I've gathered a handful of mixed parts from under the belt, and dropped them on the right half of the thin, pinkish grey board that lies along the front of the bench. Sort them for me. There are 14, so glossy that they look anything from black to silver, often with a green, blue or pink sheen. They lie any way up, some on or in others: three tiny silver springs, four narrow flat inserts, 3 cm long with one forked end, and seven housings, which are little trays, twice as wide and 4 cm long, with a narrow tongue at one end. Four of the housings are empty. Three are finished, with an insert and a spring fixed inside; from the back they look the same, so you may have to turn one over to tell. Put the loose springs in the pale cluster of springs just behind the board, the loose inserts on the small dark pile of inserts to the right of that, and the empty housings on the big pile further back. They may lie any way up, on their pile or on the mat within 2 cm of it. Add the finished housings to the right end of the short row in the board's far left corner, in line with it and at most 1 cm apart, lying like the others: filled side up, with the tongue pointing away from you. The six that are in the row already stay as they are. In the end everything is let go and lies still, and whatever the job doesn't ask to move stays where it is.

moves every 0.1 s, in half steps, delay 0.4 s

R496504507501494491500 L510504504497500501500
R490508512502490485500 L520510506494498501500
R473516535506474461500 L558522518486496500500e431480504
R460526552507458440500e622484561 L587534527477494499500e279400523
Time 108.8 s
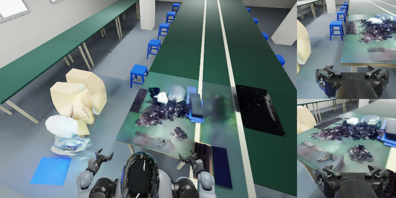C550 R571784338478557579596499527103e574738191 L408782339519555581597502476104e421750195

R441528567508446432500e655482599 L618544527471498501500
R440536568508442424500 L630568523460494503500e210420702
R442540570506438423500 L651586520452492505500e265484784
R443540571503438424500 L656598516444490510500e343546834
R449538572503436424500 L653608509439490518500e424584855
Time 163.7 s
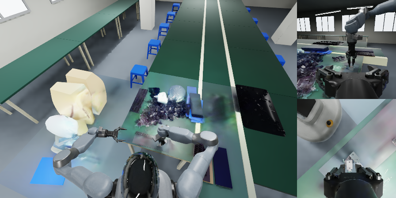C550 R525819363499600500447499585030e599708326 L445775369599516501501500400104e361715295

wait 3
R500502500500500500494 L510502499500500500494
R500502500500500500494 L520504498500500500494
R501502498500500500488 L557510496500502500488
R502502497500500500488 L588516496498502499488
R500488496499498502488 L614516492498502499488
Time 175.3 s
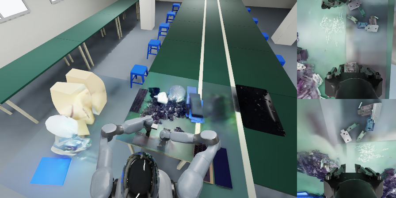C550 R544816394516586548406500533027e600703326 L496820386503600500474501404037e422713345

hold
hold
hold
R494500494495504504500 L501500498500500500514
R490500489490510508500 L501500498500500500506
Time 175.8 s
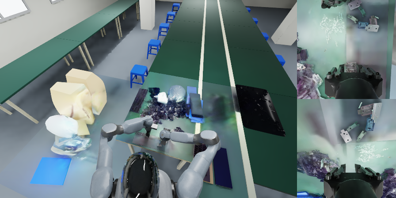C550 R544816394516586548406500533027e600703326 L496820387503600500474501403037e422712345

R473494471476528523500 L500498500
R459492453460542536500 L502494501
R453488454454550535500 L498472499499500497500
R458490454451554528500 L493450496499498494500
R466498471467536519500 L468438491500494474500
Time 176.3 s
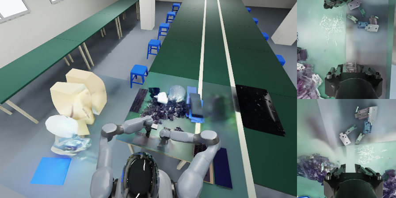C550 R543817390515590540408498540027e600704326 L496820386503600500474501403044e421712345

R484504492485520509500 L448440481500492455500
R493514496493508503500 L415438470496488438500e298510393
R493518503 L420430454495488426500e307518361
R495512504 L404426460493486425500
R496506502 L405428456491488425500
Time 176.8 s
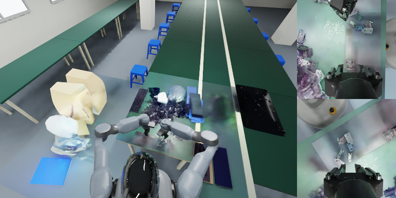C550 R533816377499600501432499573027e599707326 L489809386521598501479506402043e404710336

R496502502 L403428462489488424500
L396434470488488426500
L402446478488490438500e473532431
L409454483488492445500e488536455
L435466487491494459500
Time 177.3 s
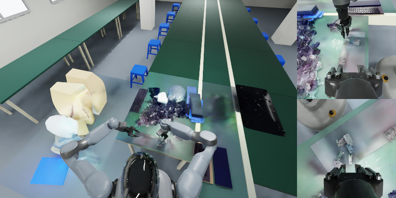C550 R533819377499600500433499574027e598709327 L467788375580561500493508401043e367714306

L446486492493494474500
L471486498498498485500
L484498499500498493500
L496498502
Re498490503
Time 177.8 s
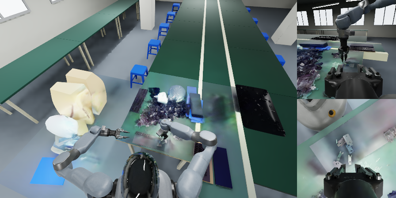C550 R532819378499600501432499574027e598709327 L449776370598521500500500400043e361719293

Re498490503
hold
hold
hold
R493502493499500502494
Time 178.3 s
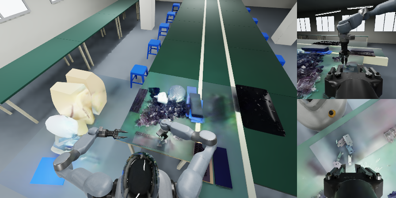C550 R532819378499600500432499574027e598709327 L446775370599515501501500400043e361720292

R485504483499502502494
R485508483500502500494
R489510488
R496512495
R499516497
R501512498
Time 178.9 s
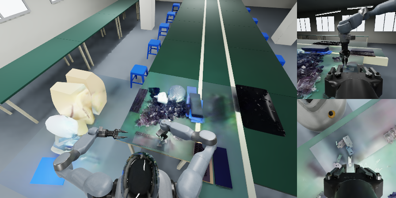C550 R530820376499600500433499574021e598709327 L446775370599515501501500400043e361720292

R501508498
hold
hold
hold
hold
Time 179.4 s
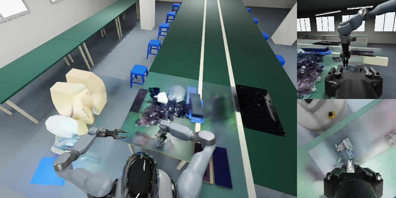C550 R530822375499600500433499574020e597710328 L446775370599515501501500400043e361720292

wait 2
R500500500500500500494
R500500500500500500494
R500500500500500500490
R500500500500500500492
R500500500500500500493
R500500500500500500495
R500500500500500500495
R500500500500500500495
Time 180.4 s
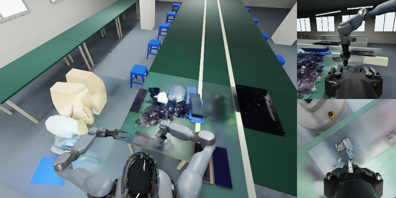C550 R530822375499600500433499574008e597710328 L446775370599515501501500400043e361720292

R500500500500500500504
hold
R500484500
R500470500
R514460504501496498500
R526460507503494495500
R571476515507484485500
R607492518508476479500
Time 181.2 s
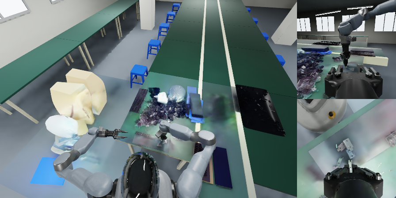C550 R530820375499600500433499574008e598708327 L446775370599515501501500400043e361720292

R636500518509474475500
R641496521510472473500
R621498518506474475500
R602498515504478479500
R560506510503488488500e515504484
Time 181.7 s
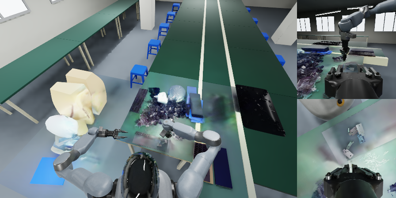C550 R551815380512599508422505562008e603703323 L446775370599515501501500400043e361720292

R529512502502496494500e507510493
R504512498
R502506501
hold
hold
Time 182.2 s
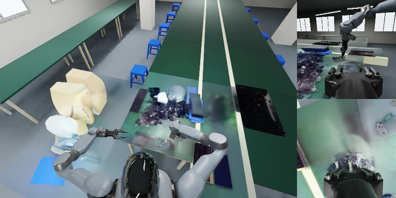C550 R572816383525596515415515550008e609699318 L446775370599515501501500400043e361720292

hold
hold
R498502499500500500519
R500500500500500500519
R500500500500500500515
hold
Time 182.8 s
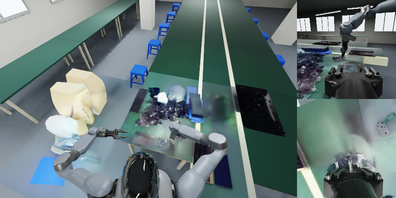C550 R572817383526596515415515550008e609700318 L446775370599515501501500400043e361720292

hold
hold
hold
R500488500
R498478499
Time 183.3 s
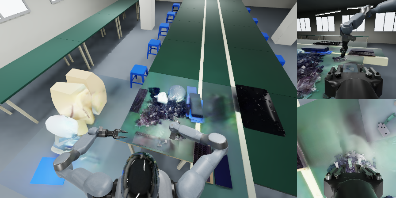C550 R572817383526596515415515550027e609700318 L446775370599515501501500400043e361720292

R476482489502516508500
R451492481502528515500
R414500464501550524500
R385504450498568532500
R371504449496572533500
R376504449492572531500
R408504463493550522500
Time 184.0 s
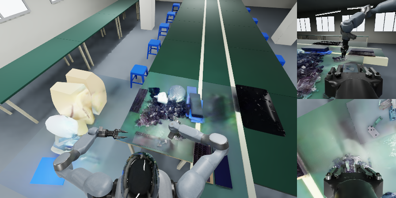C550 R565814380520597512423508564027e609701318 L446775370599515501501500400043e361720292

R442506475494530513500
R473514490496514507500
R488522497
R497518501
R498508499
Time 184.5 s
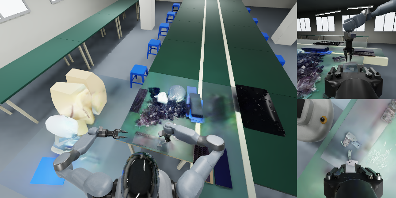C550 R538816368500600501471499596027e606710319 L446775370599515501501500400043e361720292

hold
hold
hold
hold
R488504497500502500494
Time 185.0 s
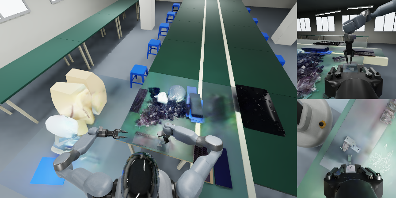C550 R536819368499600500472499596027e605712319 L446775370599515501501500400043e361720292

R475506494500502500494
R477508492500500500494
R486506496
R494510498
R496512500
R500510500
R500506500
hold
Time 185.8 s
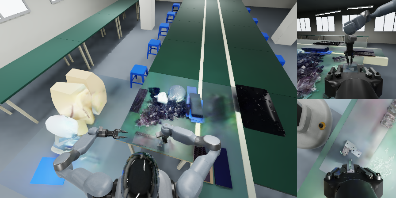C550 R532821367499600500473499596020e604714321 L446775370599515501501500400043e361720292

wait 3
R498500499500500500494
R498500499500500500494
R501500498500500500490
R501500498500500500492
R500500500500500500494
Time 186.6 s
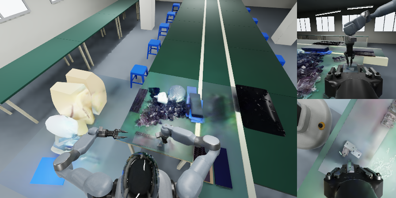C550 R532822367499600500473499596019e603715321 L446775370599515501501500400043e361720292

R502500501500500500495
R502500501500500500495
R502500501500500500495
R502500501500500500504
hold
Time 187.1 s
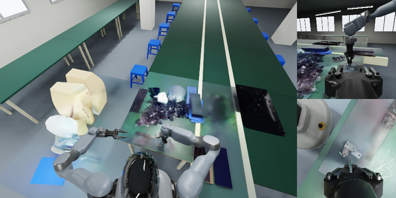C550 R532822367499600500473499596008e603714321 L446775370599515501501500400043e361720292

R500484500
R500470500
R512460510504490498500
R524460518507480497500
R564474541511454490500
R595490560515430484500
R620496572516422475500
R624496577515418472500
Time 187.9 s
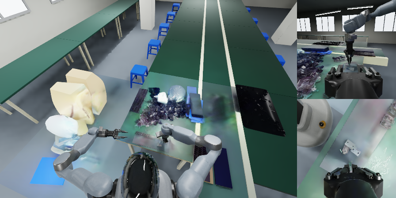C550 R534817368500600502468498595008e605711320 L446775370599515501501500400043e361720292

R610496570513428473500e522486476
R598496558509440475500e519496477
R553506532504466486500
R526512514502488494500
R504512505
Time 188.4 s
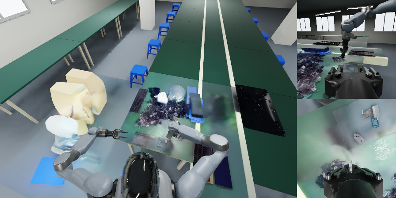C550 R560814385512597519416499554008e610702316 L446775370599515501501500400043e361720292

R500508500
R497504501
hold
hold
hold
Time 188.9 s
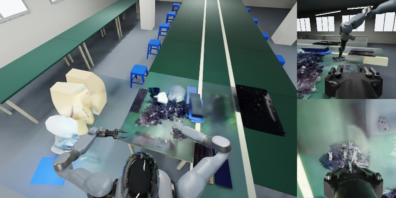C550 R571816391516595525406507534008e612702314 L446775370599515501501500400043e361720292

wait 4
R500500500500500500529
R500500500500500500529
R500500500500500500521
R500500500500500500505
hold
hold
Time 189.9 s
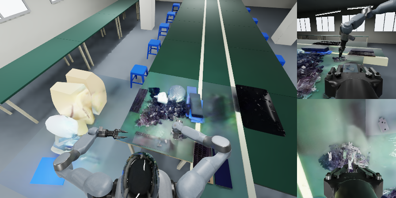C550 R571816391516595525406506534023e612702314 L446775370599515501501500400043e361720292

hold
R500490500
R498478499
R480482490493490500500
R461490483487482501500
R422498467478466505500
R396502451471452508500
R386504449472448511500e466508535
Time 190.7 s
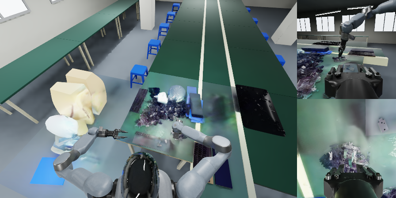C550 R570814390515596523405507531036e611701315 L446775370599515501501500400043e361720292

R393504449474450512500e463510536
R421504464481466512500
R452506482488480507500
R483514494496492502500
R493520500e487490513
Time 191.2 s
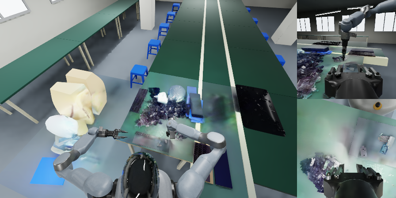C550 R546815378503600504401503490036e606701321 L446775370599515501501500400043e361720292

R500516500e487480513
R505506503
R502500504
hold
hold
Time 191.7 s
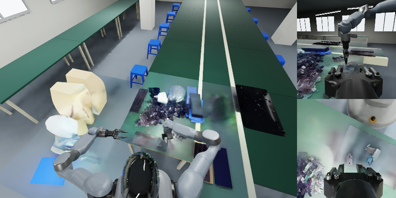C550 R539819375499600499402499481036e601702326 L446775370599515501501500400043e361720292

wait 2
R502500489500500500494
R502504478500502500494
R504508479498502499494
R502510485e495482504
R503512492e491480511
R501510498
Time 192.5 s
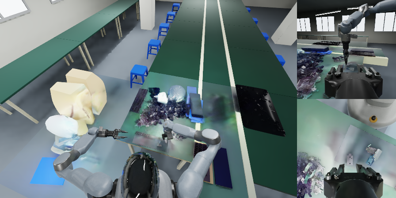C550 R540819374499600500402499482031e601700326 L446775370599515501501500400043e361720292

R500508500
R500506500
R501504498e494486506
Re494484506
hold
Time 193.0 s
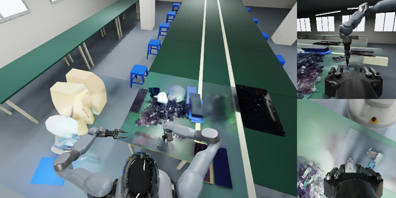C550 R540822373500600499402499483029e600698327 L446775370599515501501500400043e361720292

hold
hold
hold
R501500498500500500494
R501500498500500500494
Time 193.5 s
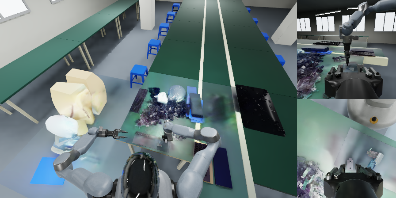C550 R540822373500600499402500483029e599697328 L446775370599515501501500400043e361720292

R500500500500500500488
R500500500500500500488
R499500502500500500489
R499500502502500501491
R499500502502500501494
R501500498500500500494
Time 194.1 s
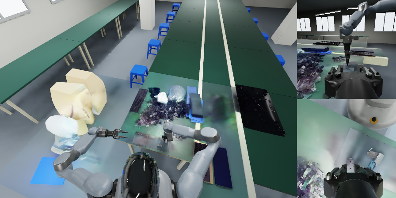C550 R540822372500600499402499483018e599696328 L446775370599515501501500400043e361720292

R500500500500500500504
hold
R499486502
R499472502
R485470528504498500500
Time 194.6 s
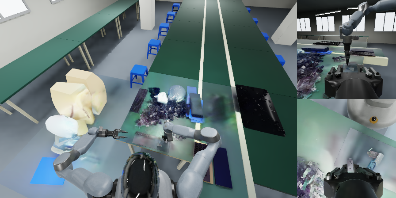C550 R540822372499600499402499483017e599696328 L446775370599515501501500400043e361720292

R471476553510498504500
R449482591517500504500e455490533
R440488616521502504500e440498542
R432490630524500503500
R438492631523502505500
R434492631523502505500
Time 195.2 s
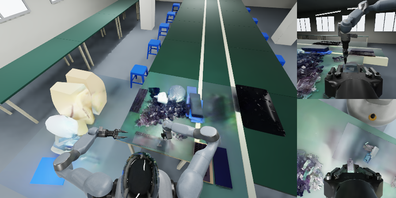C550 R535817382498600505402499482017e595695331 L446775370599515501501500400043e361720292

R435492632526502504500
R443494613521502504500
R454496594517502504500
R477504559511502502500
R492514528
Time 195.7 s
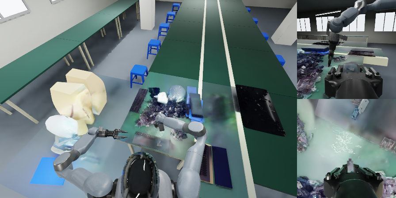C550 R517815414494596526402499481017e579698340 L446775370599515501501500400043e361720292

R499514509
R499508502
hold
hold
hold
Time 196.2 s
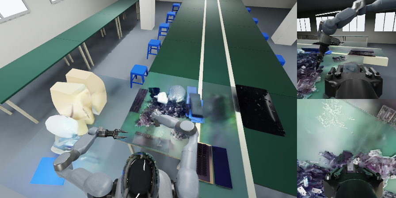C550 R510816427493594533402499482018e569702343 L446775370599515501501500400043e361720292

hold
R500502500500500500538
R500500500500500500538
R500500500500500500529
R500500500500500500510
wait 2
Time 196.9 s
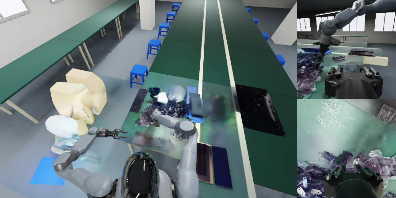C550 R510817427493594533402499482045e569703344 L446775370599515501501500400043e361720292

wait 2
R500488500
R501476498
R503480469496484495500
R505492439492470490500
R508502394485450483500
